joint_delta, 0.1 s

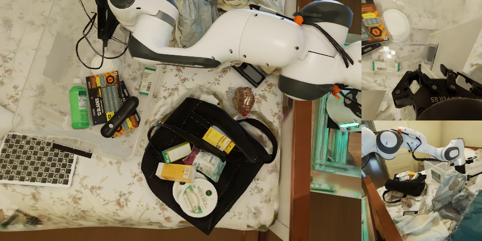R joints 6 69 -28 -51 15 122 162, 810 -161 138, 10 -24 -97, 12 -96 25, 65. Camera 582 269 1038, 2 -13 -99, -99 -16 0

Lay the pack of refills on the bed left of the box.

R483553504561500502512501
